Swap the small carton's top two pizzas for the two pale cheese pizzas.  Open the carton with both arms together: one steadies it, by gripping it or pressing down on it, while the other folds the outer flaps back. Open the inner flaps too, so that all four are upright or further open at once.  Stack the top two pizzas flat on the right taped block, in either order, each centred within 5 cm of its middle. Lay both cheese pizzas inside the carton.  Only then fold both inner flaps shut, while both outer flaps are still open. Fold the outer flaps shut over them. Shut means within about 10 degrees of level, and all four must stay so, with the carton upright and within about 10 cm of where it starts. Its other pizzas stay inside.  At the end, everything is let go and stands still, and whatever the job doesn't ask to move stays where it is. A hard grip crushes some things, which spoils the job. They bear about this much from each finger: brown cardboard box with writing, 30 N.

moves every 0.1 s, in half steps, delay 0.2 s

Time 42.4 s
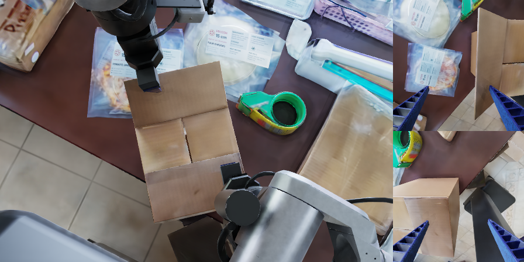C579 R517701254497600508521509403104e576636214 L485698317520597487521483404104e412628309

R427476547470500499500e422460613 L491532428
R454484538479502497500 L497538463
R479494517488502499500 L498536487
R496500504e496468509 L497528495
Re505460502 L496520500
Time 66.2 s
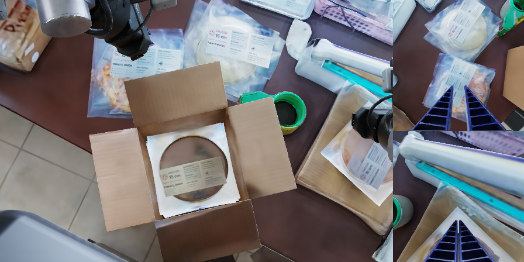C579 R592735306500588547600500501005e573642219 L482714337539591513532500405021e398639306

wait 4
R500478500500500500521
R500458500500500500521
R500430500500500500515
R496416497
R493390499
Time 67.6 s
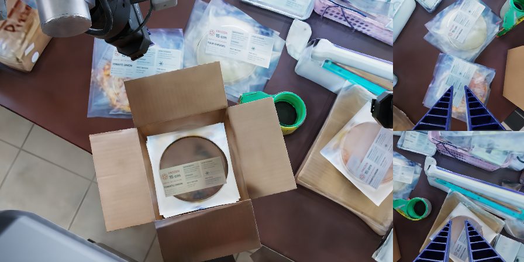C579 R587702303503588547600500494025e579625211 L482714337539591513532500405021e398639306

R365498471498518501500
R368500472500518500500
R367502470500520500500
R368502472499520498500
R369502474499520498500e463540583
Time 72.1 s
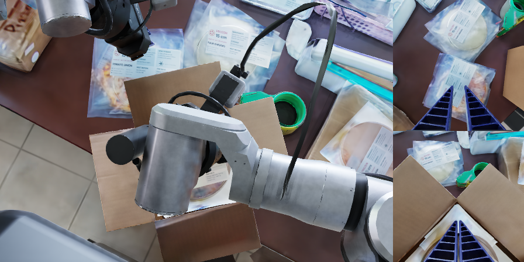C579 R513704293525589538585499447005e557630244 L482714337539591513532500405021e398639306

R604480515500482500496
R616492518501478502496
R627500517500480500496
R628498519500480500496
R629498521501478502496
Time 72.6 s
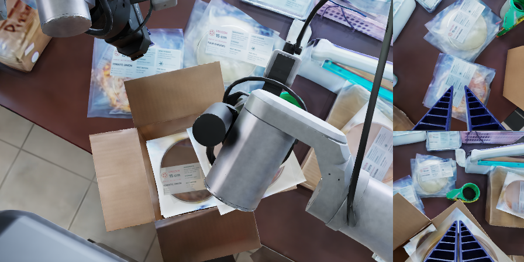C579 R535695297517588543593500463005e571622229 L482714337539591513532500405021e398639306

R631498520503480501496
R632498519502482499496
R631498520500480500496e509514469
R629506521501482502496e505526487
R624516521501484502496
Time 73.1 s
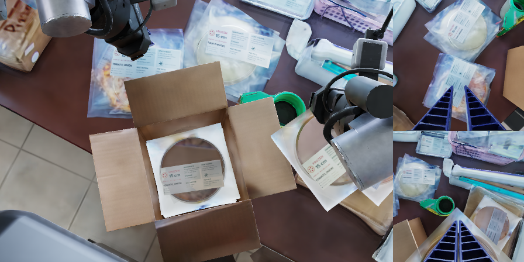C579 R567696302507589546599499487005e578620212 L482714337539591513532500405021e398639306

R595548515501488502496
R568572511503494501496
R534606501
R515620499
R502606495
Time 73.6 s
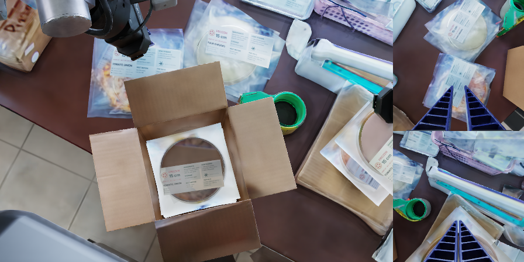C579 R591707307500588548600500501005e578629214 L482714337539591513532500405021e398639306

R502580495
R504554498
R503542496e489532505
R504518498e494520501
hold
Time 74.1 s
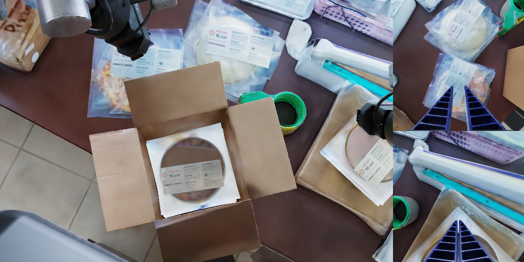C579 R592729306500588547600500501005e575640217 L482714337539591513532500405021e398639306

hold
hold
R500480500500500500521 L523532497495500503500
R500458500500500500521 L545564496491498504500
R501430502500500500515 L564592493488498508500
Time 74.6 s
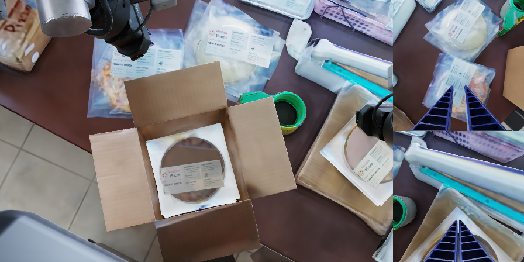C579 R592730306500588547600500500008e574642217 L483715337538591513532500405021e400640306

R497416499 L574606497487498509500
R492396493 L561588497490498507500
R486382485501496502500 L539564503492496506500
R463404462499490507500 L519530506
R444432441495486513500 L504506504
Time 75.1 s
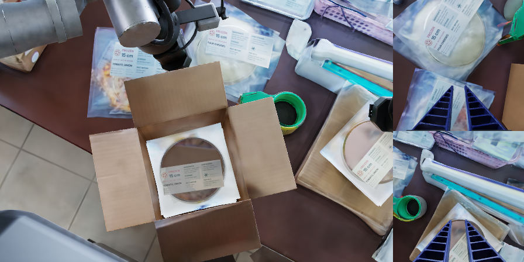C579 R591710304499589546600501500025e578632212 L499737334533594503533492406021e422651303

R425472417492480520500e514486433 L498496505
R419492409493476521500e510494430 L499496503
R413506401492478524500 L500498504
R416504403491478522500 L498498505
R417506405491478522500
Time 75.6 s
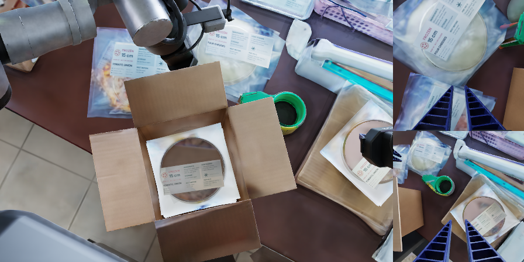C579 R574699285478589540597517515025e581624197 L501740335532595502534491406021e428652302

R418504407491478522500
R438504426493484517500
R456504448495488512500
R479502475498494505500
R494500492
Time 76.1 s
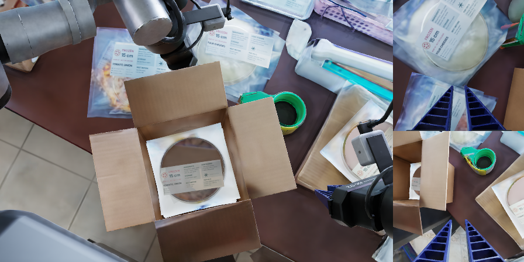C579 R554700264456585528588536530025e581620185 L500740335532595502534491406021e428652302

hold
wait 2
L503520501
L504538503
L504542498
L502534499
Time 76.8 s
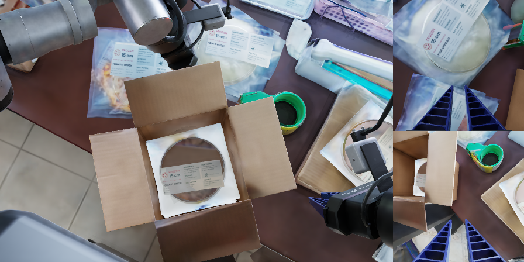C579 R553700262454585527587538531025e581619184 L501742336532595503534491406021e429653301

L504528498
L503528496
L500518496
L500508496
hold
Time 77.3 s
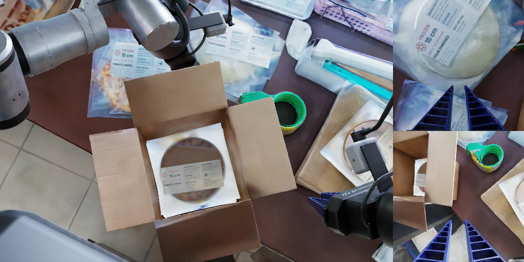C579 R553700262454585527587537531025e581619184 L502749336532595503534491406021e434656298

hold
L503502496
L503502496
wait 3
L500500500500502500479
L500500500500502500479
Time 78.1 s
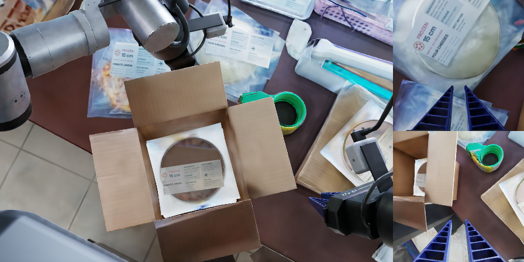C579 R553700262454585527587537531025e581619184 L502749336532595502534491406021e435656298

L500500500500500500492
L500500500500500500495
L500500500500500500495
L500500500500500500495
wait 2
L498476501
L498452501
L487430518504502500495
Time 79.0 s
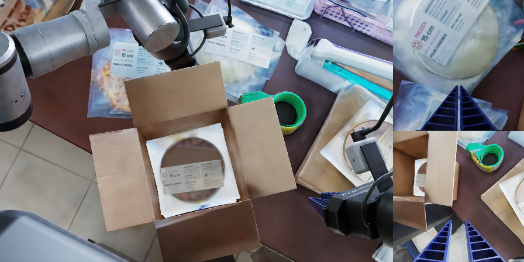C579 R553700262454585527587537531025e581619184 L502749335532595502534491406006e434656298

L476422528
L474406529506500499495
L483392520508500498495
L498376510508502498495
L504370503508502498495
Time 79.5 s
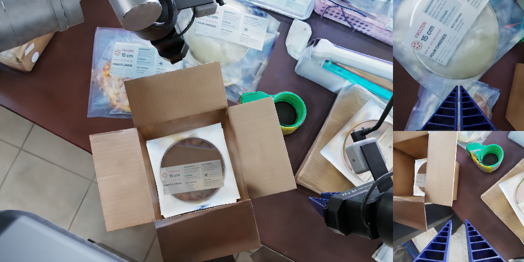C579 R553700262454585527587537531025e581619184 L496730340531595505534493406006e423647304

L507366501509502496495e479452512
L505368502508502498495e487456509
L511386499506502499495
L513402496
L503436461502516499495
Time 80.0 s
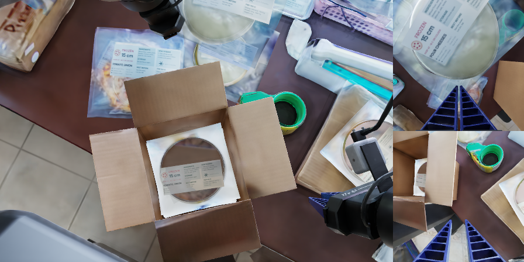C579 R553700262454585527587537531025e581619184 L496699340532594510533499406006e416635308

L494456429501532497495
L482480397502550499495
L473494384502558499495
L471500374500560500495
L472498376500560500495e473522495
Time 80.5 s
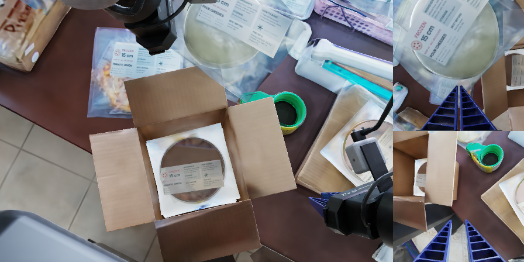C579 R553700262454585527587537531025e581619184 L494686324534594502506500400006e412630309

L472498376500560500495e485524496
L474500377499558498495
L478500406500546500495
L483500435500532500495
L493498468500516500495
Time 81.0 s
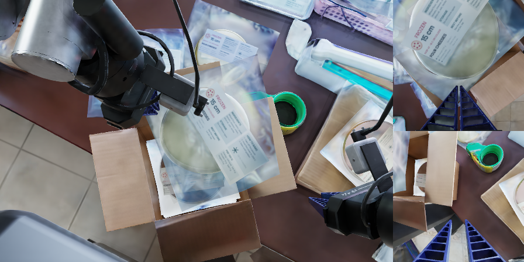C579 R553700262454585527587537531025e581619184 L487686292531594484455500411006e406633308

L498498487
hold
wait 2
L502528499510500515495
L503558496521500532495
L503578492527502540495
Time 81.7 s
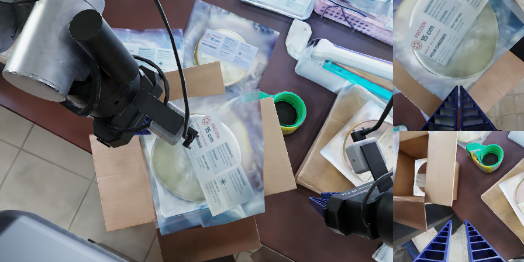C579 R553700262454585527587537531025e581619184 L486687287527595483446500416006e409634308

L502582495528502542495
L502574495521502532495e592486483
L502562499513500522495e564482486
L499548507508498512495
L499542503
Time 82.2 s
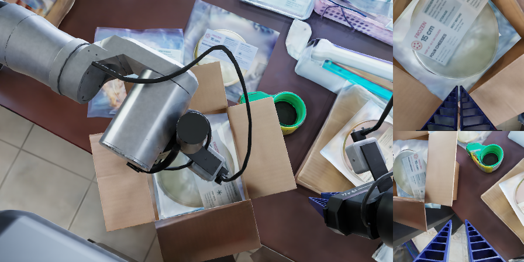C579 R553700262454585527587537531025e581619184 L487706284497600502445500416006e432634306

L497540504
L497540499e505502497
L496540500e505500497
L494538505
L496540504
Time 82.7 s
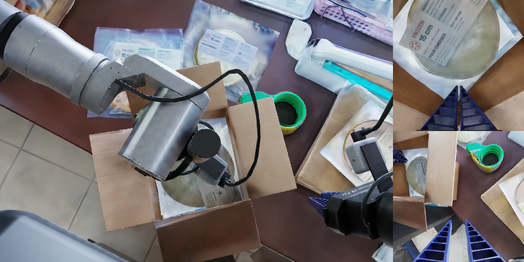C579 R553700262454585527587537531025e581619184 L487716285494600504446500416006e436636305

L495540503
L494524501
L496510500
L496504502
L496504502
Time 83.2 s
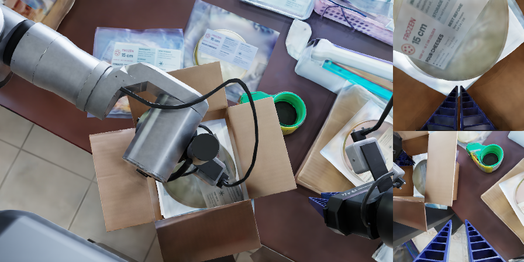C579 R553700262454585527587537531025e581619184 L487723285494600504446500416006e436639304

L496504502
L496504502
hold
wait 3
L502478499501500502514
L504458498501500502510
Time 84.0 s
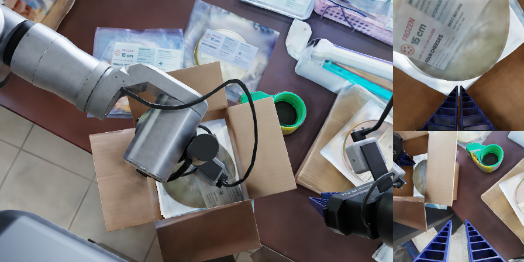C579 R553700262454585527587537531025e581619184 L487724285493600504446500416005e436638304

L512422496501500497507
L510400497
L513380498
L511372499
L513394518501488493500e490420503
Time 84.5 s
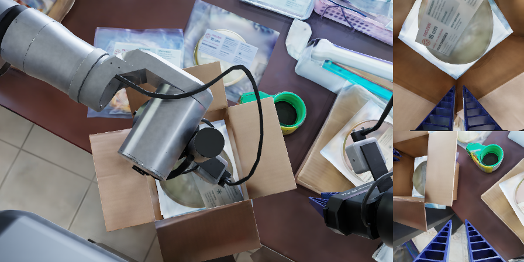C579 R553700262454585527587537531025e581619184 L486707285492600504446499416015e436630305

L514420538499476489500e475428504
L511456577496452484500
L515482602494436479500
L513494616493428477500
L514496614492428475500
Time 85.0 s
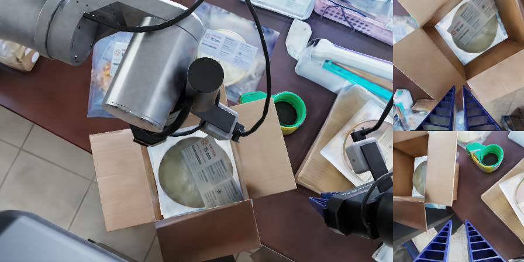C579 R553700262454585527587537531025e581619184 L489688295500600501468501405015e430617307

L513502616492426475500
L513510616492428475500
L511546598493444481500
L509578581496456487500
L505608547496478493500
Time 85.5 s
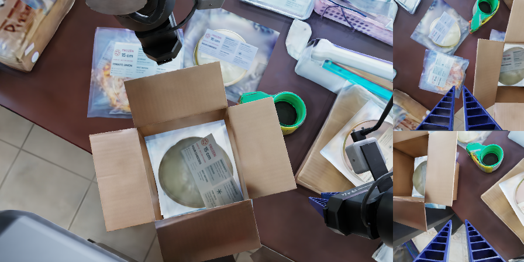C579 R553700262454585527587537531025e581619184 L492690325522598502531495405015e418621309

L503620523498494496500
L502628513e521580488
L503628514e530582483
L504626513
L502622517
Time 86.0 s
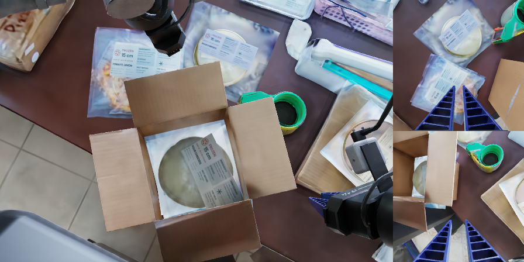C579 R553700262454585527587537531025e581619184 L493719336526597504543492410015e420637308

L499594512
L500568509
L504530507
L504508498
L504498500
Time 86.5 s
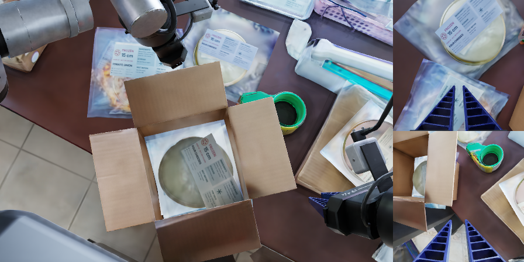C579 R553700262454585527587537531025e581619184 L493743339526597504544492410015e429650302

L506496499
L506496499
L506498499
L504498500
L504498498
L504498498
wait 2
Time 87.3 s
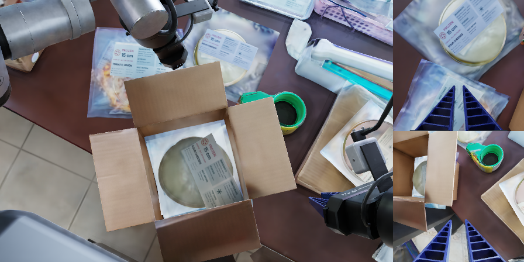C579 R553700262454585527587537531025e581619184 L494744339526596503544491411015e430651302

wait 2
L519502484500502500505
L537506466500506500505
L538520463498506501500
L523534479499504503500
L508534494
L504530498
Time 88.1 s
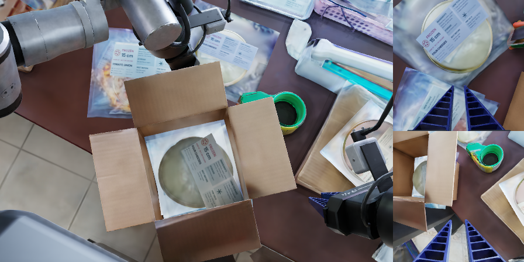C579 R553700262454585527587537531025e581619184 L500746334526596502542491410019e434652300

L500528500
L498528496
L498518496
L498508496
L501504497
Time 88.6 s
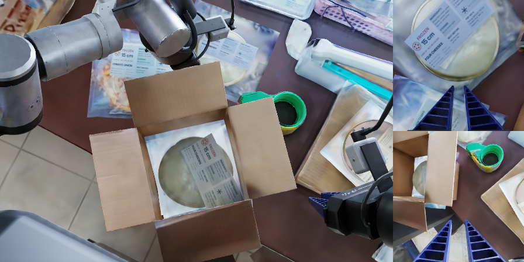C579 R553700262454585527587537531025e581619184 L501752334525597503541492409019e441655296

L501502497
hold
hold
hold
hold
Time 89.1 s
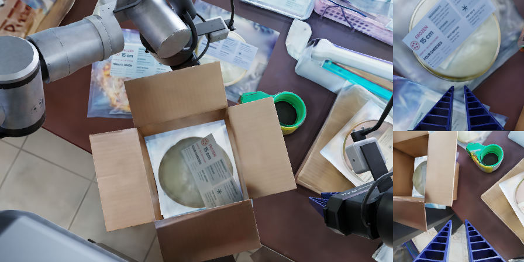C579 R553700262454585527587537531025e581619184 L501753334525597502542491409019e441655295

L499502498500500500481
L499502498500500500481
L496502502500500500492
L496502502500500500495
L498502501500500500495
L498502501500500500495
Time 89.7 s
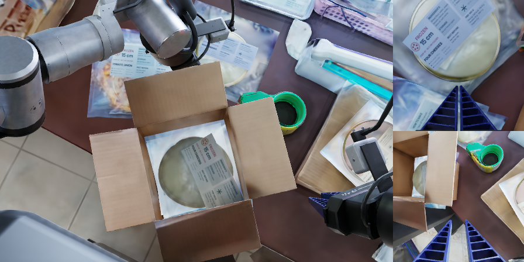C579 R553700262454585527587537531025e581619184 L501753334526597502541491409005e441655296

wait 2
L499476498
L499450498
L499430507
L498422510
L484412521505500497496
L477402529508500498496
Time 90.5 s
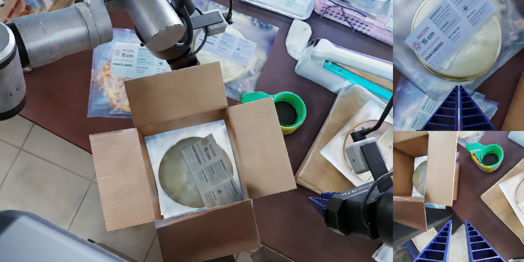C579 R553700262454585527587537531025e581619184 L499744334525597502542491410005e434651300

L486384521508504498496
L504366507508504498496
L512358501508502498496
L512360501508502498496e485450510
L513370498508502498496e492458506
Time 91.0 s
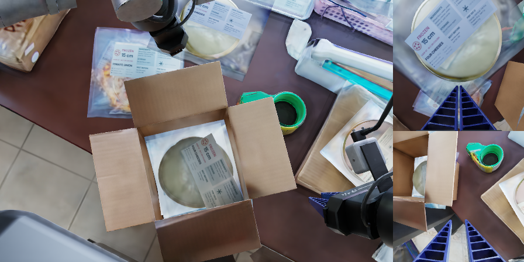C579 R553700262454585527587537531025e581619184 L494717339524597507542496410005e422637307

L515376495507502496496
L512408474504512498496
L507438456501522497496
L492470412501548497496
L482480384502566499496
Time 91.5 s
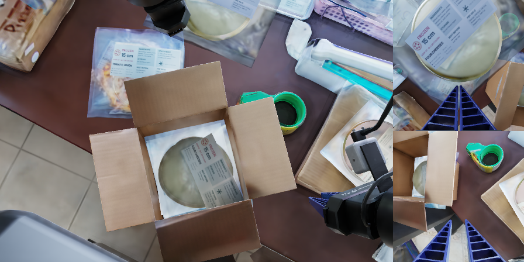C579 R553700262454585527587537531025e581619184 L495690335525596510537500407005e419626309

L476494367500572500496
L474494368501572497496e468518498
L473496370501572497496e479522499
L474496372500570500496
L479496403500554500496
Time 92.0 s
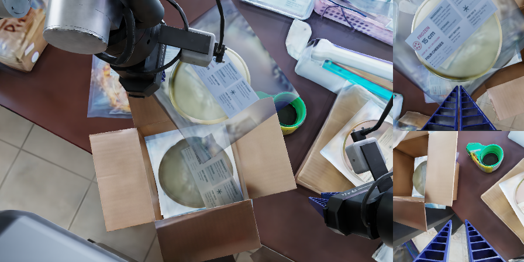C579 R553700262454585527587537531025e581619184 L490687305527596494479500402005e410627309

L487496428502540499496
L495498462502520499496
L500496487499506498496
L502496499
L503496501
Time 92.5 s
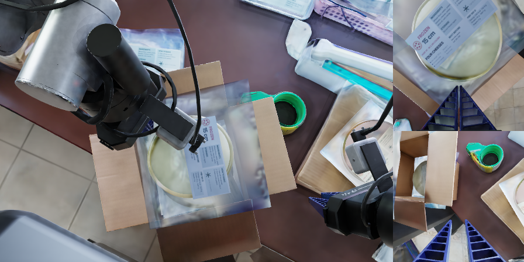C579 R553700262454585527587537531025e581619184 L485687286523596485446500416005e410629309

L503496501
L502496499
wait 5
L502528499507500510496
L504556498512500521496
L503578492515502526496
L503584496519502529496
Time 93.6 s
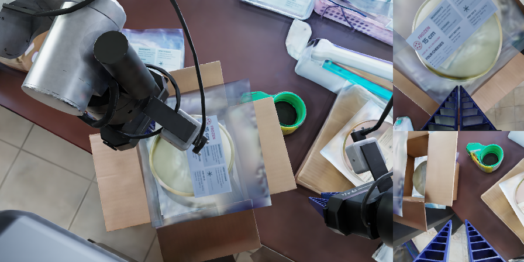C579 R553700262454585527587537531025e581619184 L486690287519597488447500415005e413629309

L502578495515502526496
L501568497512500521496
L498552501507498514496e536500491
L497542499504500507496e518494496
L499536503
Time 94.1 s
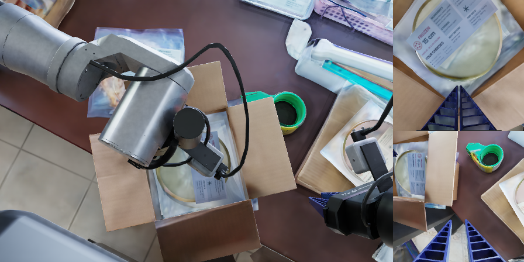C579 R553700262454585527587537531025e581619184 L487708285499600501446500416005e430635306

L497538499
L495538498
L495538498
L496524497
L495512498
